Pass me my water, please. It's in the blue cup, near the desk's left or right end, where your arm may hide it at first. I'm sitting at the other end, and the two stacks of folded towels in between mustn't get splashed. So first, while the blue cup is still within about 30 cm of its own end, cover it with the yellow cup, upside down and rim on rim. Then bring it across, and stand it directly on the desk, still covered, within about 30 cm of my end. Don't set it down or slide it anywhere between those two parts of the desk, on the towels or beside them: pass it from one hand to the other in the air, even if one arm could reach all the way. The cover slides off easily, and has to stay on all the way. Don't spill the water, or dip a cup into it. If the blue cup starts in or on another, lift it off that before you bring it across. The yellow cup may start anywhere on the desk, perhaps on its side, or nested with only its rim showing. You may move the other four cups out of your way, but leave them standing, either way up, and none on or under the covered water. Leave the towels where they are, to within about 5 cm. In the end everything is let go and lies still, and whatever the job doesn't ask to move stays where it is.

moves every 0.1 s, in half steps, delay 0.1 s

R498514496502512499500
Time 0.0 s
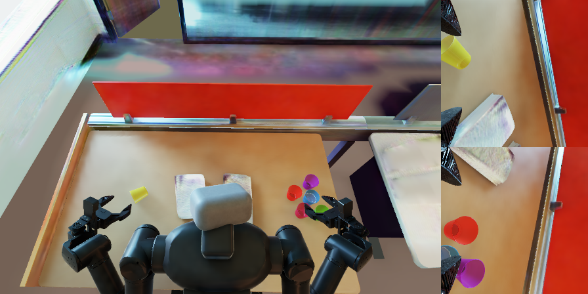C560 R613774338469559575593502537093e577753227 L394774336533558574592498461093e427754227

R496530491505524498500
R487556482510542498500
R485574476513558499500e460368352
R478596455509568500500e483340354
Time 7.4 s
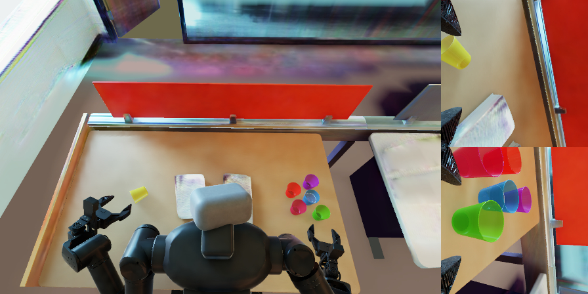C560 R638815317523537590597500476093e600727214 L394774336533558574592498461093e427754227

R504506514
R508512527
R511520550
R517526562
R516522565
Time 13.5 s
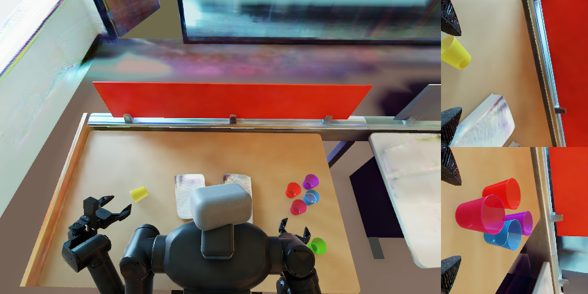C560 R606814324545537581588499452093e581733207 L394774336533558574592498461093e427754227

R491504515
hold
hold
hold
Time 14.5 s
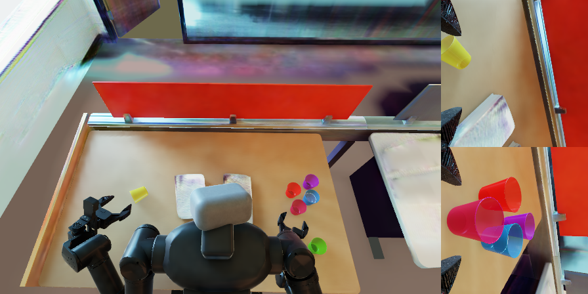C560 R609819333544538581588500452093e585740215 L394774337533557575592498461093e427754227

R527520556 L500504496
R520518544500498500495
R518512536500498500495
R511504519500500500488 Le486482484
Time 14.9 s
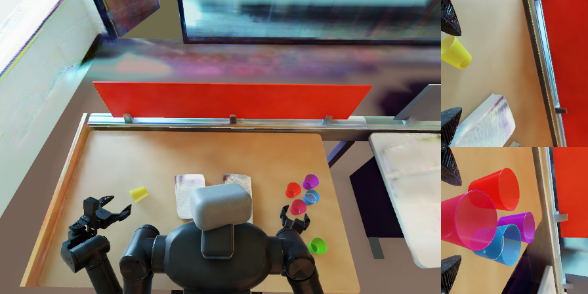C560 R613823342544538582588500453091e588745221 L394774336533558574592498461093e425752225

R505500506500500500488 Le486484484
R501500502500500500488 L498504496
R501498502500500500488
R501498502500500500488
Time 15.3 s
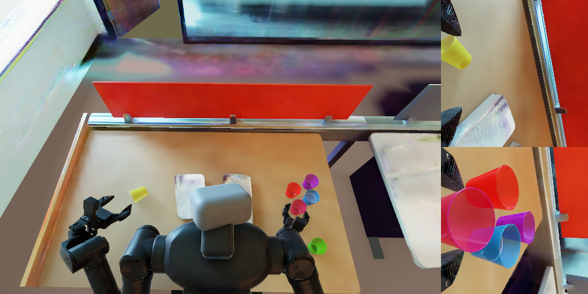C560 R614823343544538581588500453074e588746223 L394774336533558574592498461093e424750223

R500498500502500499492
hold
hold
hold
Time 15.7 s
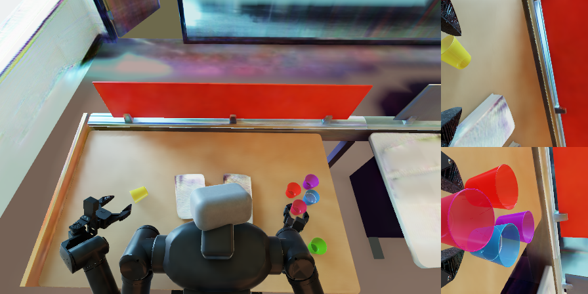C560 R615823343544537582588500453070e588746222 L394774336533558574592498461093e423750223

R498500501500500500506
R498480501 L495516509492506506500
R500458500 L492532517486514513500
R484432483500494500500 L487560534473526523500
R460420465500486500500 L483582545463536530500
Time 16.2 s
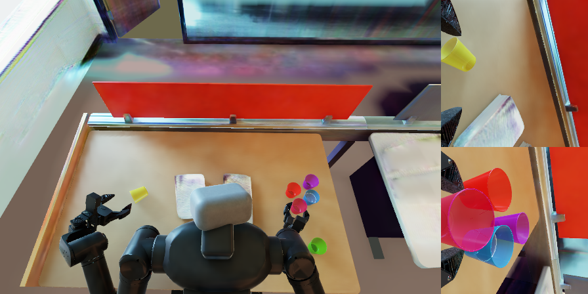C560 R613815343543537582589500454070e590741219 L392781339533569565588502453093e412746228

R433454443500480500500e496434443 L485590550460542533500
R417488428500476500500e479448448 L484592551458540534500
R440534439496484502500 L481592550458540534500
R468558462496490500500 L479590551460540533500
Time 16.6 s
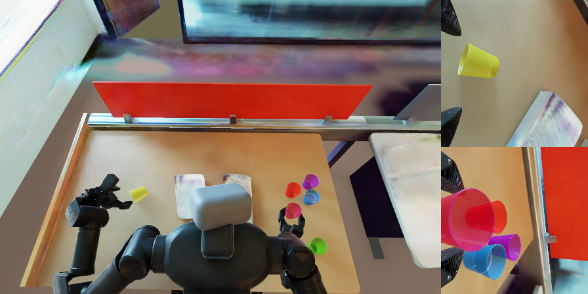C560 R599811332530537588595500468070e589733211 L388800350528591532570504429093e388735247

R487562486 L482568539468530527500
R497558497 L485546526479520521500
R501540502 L495524513489510509500
R500526500 L498506505
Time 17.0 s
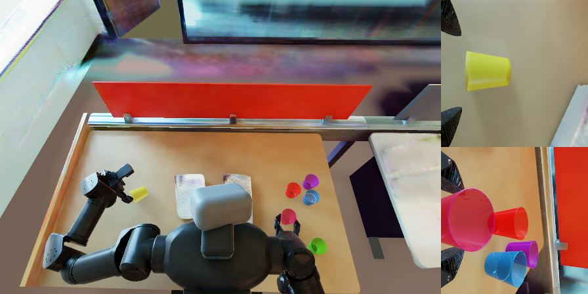C560 R597822330528538588595500470070e586737213 L385810355518598512557500418093e378727266

R500512500502500499523
R500504500500500500523
R500502500500500500518
R500498500501500502507
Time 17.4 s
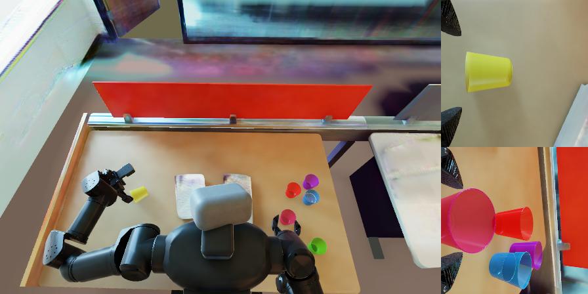C560 R597823330528538588595500470091e585739214 L385810355518598512557500418093e378727267

hold
hold
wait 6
L503516501
L505532502
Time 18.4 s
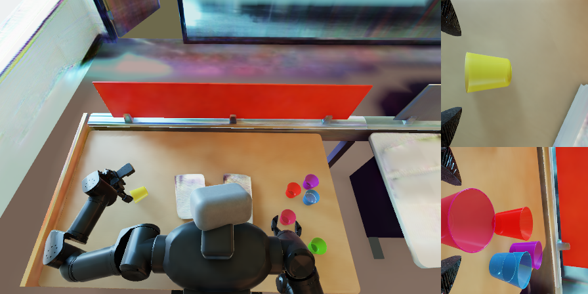C560 R597823330528538588595500470093e586739214 L385810356518598512557500418093e378727267

L510556502
L513572505
L515572504
L515564504
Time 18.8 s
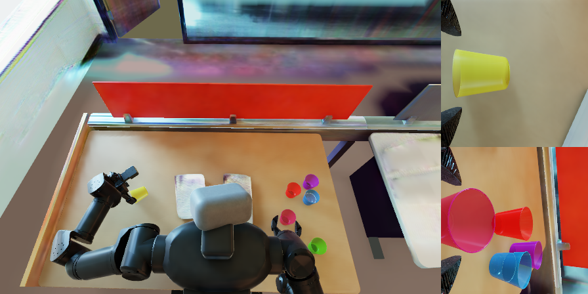C560 R597823330528538588595500470093e586739214 L387823357518598512557500418093e381733270

Re513500505 L511550506
Re514500507 L509542505
L503522503500500500494
L502508499500500500494
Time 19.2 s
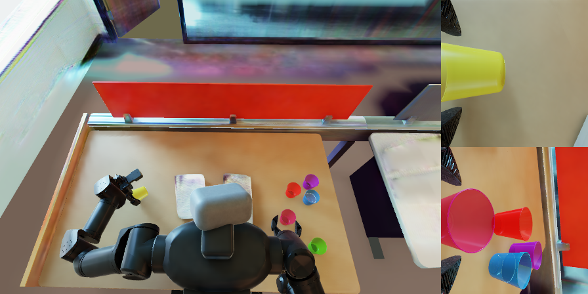C560 R597823330528538588595500470093e587739214 L389831358518598512557500418092e384737272

L501500502502500499488
L500500500500500500488
L499502498500500500488
L499502498500500500488
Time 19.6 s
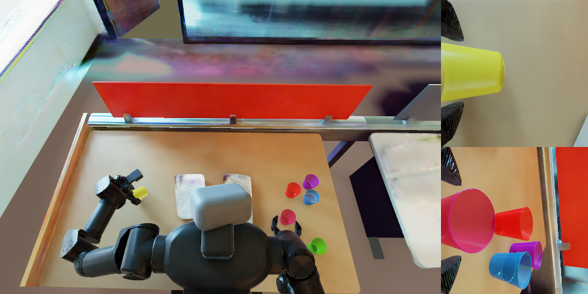C560 R597823330528538588595500470092e587739214 L389831358518598512557500418080e384737272

L500502500500500500490
L499502498500500500494
hold
L502502499
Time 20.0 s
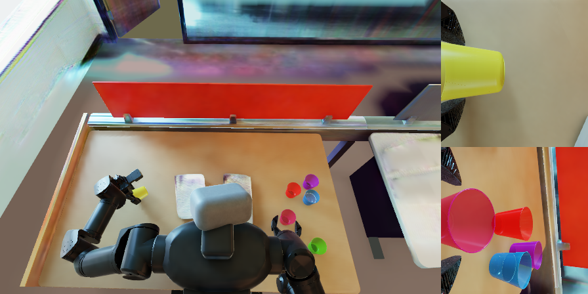C560 R597823330528538588595500470092e587738214 L389831358518598512557500418071e384737271

L502500499
R495484485 L502478499
R490468467 L502456499
R479440439 L532426508505504496500
R471418421 L562410512508504490500
R448422462500492509500 L601430516513508481500
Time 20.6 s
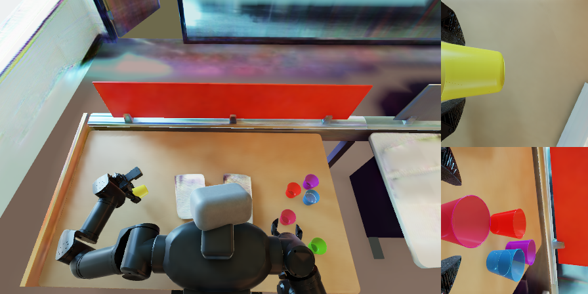C560 R594814322528537589595501470092e588731209 L393822358521597513557499418071e383735270

R431434513502486519500 L622456518516508477500
R416432557505482526500 L635472512515508476500
R408438574504480529500e522498510 L636472514515510476500
R404434585507480530500e518514516 L634470514515510474500
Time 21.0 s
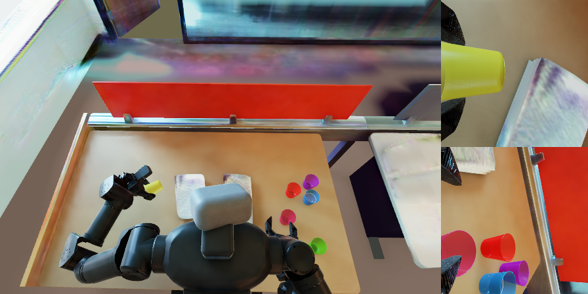C560 R577800327511540591597517481092e594722207 L421813361538590522551499414071e387741266

R410430589507482530500 L636470515515508474500
R406430588507480530500 L635470518517508475500
R404428589509478531500 L638470515517510475500
R406430588509480531500 L638470515515510474500
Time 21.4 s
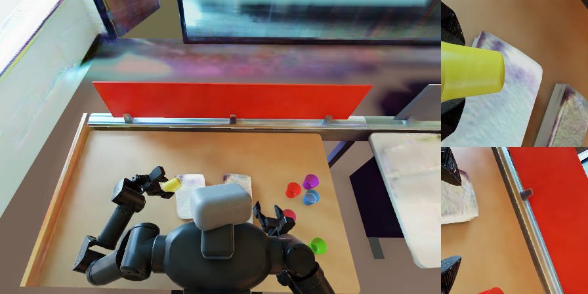C560 R558788345490537592592539495092e598728214 L448808364555579528546500411071e395749264

R408430588509480529500e500568553 L638468515515510474500
R427442568507484521500e493558543 L636468515515508476500
R455454551507490515500 L636468514515508476500
R477478526503496507500 L637468513516510473500
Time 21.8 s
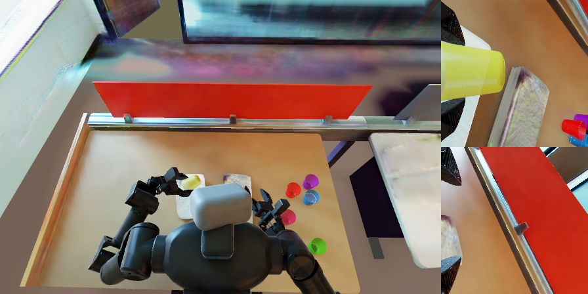C560 R543778358474531591584554506092e599738222 L475802366569564532541501409071e406757265

R493490510 L633472513515510474500
L631474513514508476500
L634472514515508476500
L635472512515508474500
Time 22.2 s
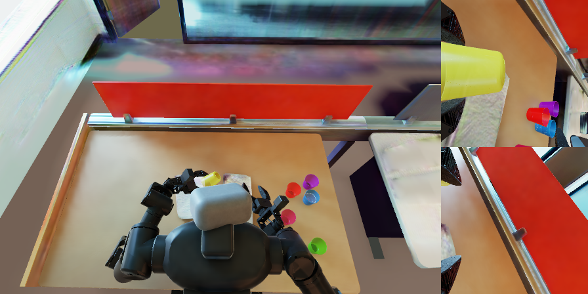C560 R542777359473530592584554507092e599740224 L502797369581547534536504407071e419764268

L632474511513508475500
L632474511514510476500
L630474512514510476500
L599480510511506482500
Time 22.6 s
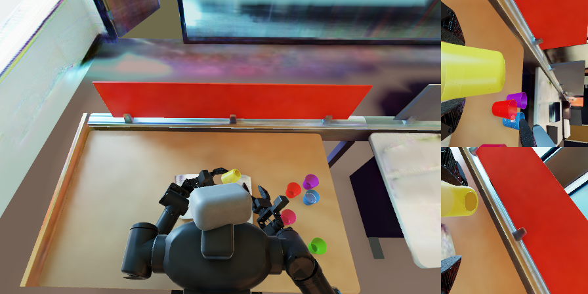C560 R542777359473530592584554507092e599740224 L529792371590528533532508405071e431767272

L569486508508504488500e510498537
L533494505504502494500e489496529
L507500501
hold
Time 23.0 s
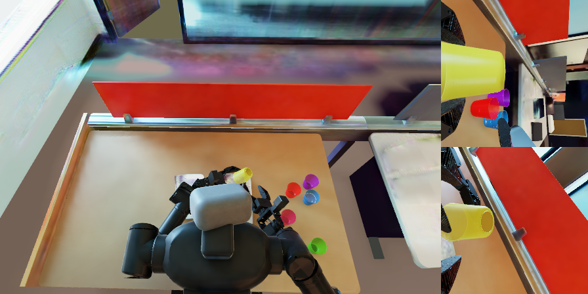C560 R542777359473530592584554507092e599740224 L538790372592522532531509405071e435768277

L499496503
L499496503
L499496503
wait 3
R498504514
R494508527
R492514545
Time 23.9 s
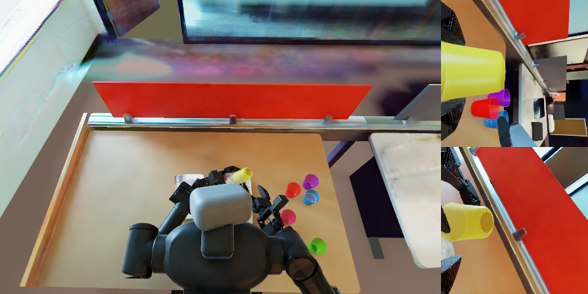C560 R542777362473530592584554507092e598743227 L538790372592522532531509405071e434768277

R489518558 Le474494516
R489514558501500502494 Le469492518
R488512551503500501494 L499504498
R489510540502500499489
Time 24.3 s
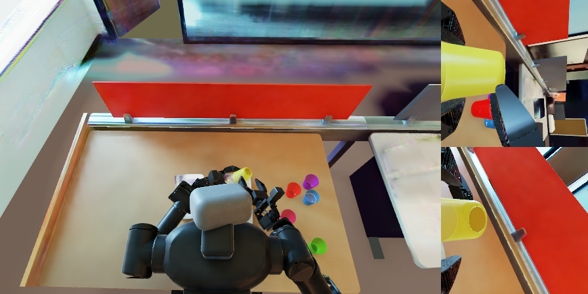C560 R540781372473529592584554507089e596750234 L538790373592522532530510405071e431767279

R489510534500500500492
R496504520500500500488e483516512 Le481494511
R499502507500500500488e487508501 Le481494511
R503500501500502500488
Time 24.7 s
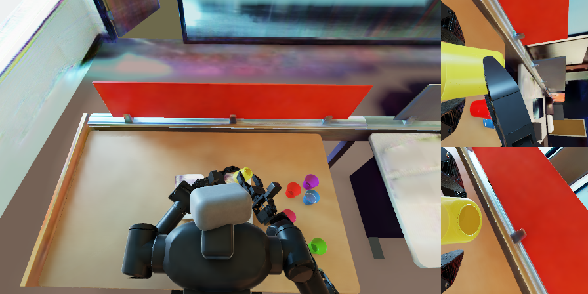C560 R538782376473529592584554508075e593754238 L538790372592522532530509405071e430767280

R500500500500502500488
R500500500500500500488
R500500500500500500491
R500500500500500500495
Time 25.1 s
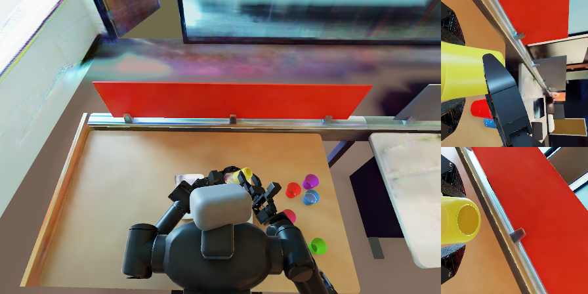C560 R538782376473529592584554507062e592754238 L538790373592522532531509405071e429766280

hold
hold
hold
R500500500500500500507 L500500500500500500522
L500500500500500500522
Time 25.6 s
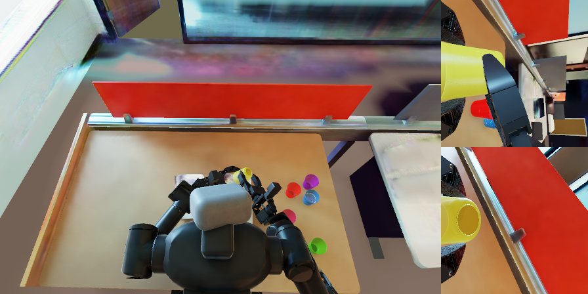C560 R538782376473529592584554507062e592754238 L538790372592522532531509405074e429766280

L500500500500500500517
L500500500500500500507
hold
hold
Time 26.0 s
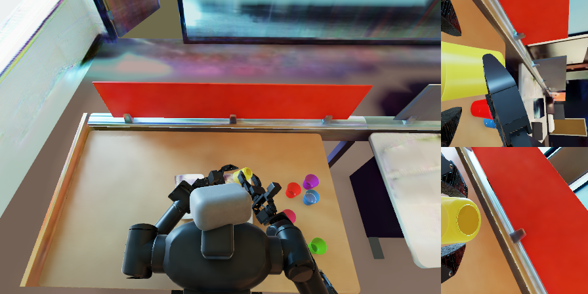C560 R538782376473529592584554507062e592754238 L538790373592522532531509405092e429766280

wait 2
L484496494
L466492487
L430484477
L404478466
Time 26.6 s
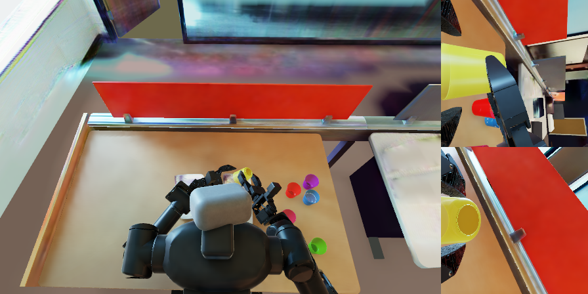C560 R538782376473529592584554507062e593753238 L531788370593521531530509405092e423765277

R518502492497498497500 L387476478497504503500
R536504484495496494500 L385472488495510504500
R576508470491492484500 L381466509494512505500
R600512455487488480500 L381468518492516506500e448468521
